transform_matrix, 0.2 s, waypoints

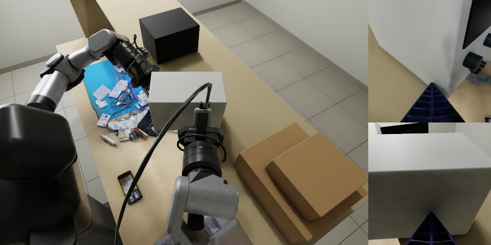R 489 -81 538, 51 80 -31, 85 -53 1, 0. L 439 121 477, 25 -92 -30, -96 -26 0, 0. Camera 261 -369 1060, 28 48 -83, 87 -49 1
right matrix: 0.159 0.847 0.508 0.489 0.269 -0.532 0.803 -0.081 0.950 0.009 -0.313 0.538; gripper: 0.000
left matrix: 0.081 -0.965 0.250 0.439 -0.290 -0.263 -0.920 0.121 0.954 0.002 -0.301 0.477; gripper: 0.000

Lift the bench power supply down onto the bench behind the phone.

right matrix: 0.159 0.850 0.502 0.489 0.268 -0.527 0.807 -0.078 0.950 0.006 -0.311 0.538
left matrix: 0.079 -0.967 0.244 0.435 -0.292 -0.257 -0.921 0.119 0.953 0.002 -0.302 0.477
